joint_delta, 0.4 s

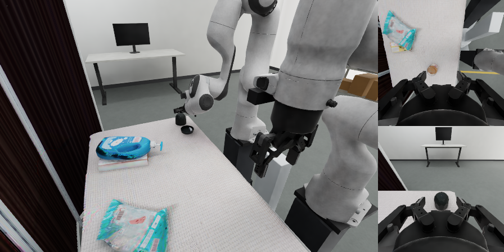R joints -30 -4 20 -167 -90 123 115, 281 -473 126, 0 -87 -50, -100 0 0, 85. L joints 1 -40 0 -153 -1 113 44, 337 253 322, 2 -2 -100, -100 -4 -2, 85. Camera 619 453 598, -32 -80 -51, -93 38 -1

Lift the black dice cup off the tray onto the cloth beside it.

R497504500501500500500500
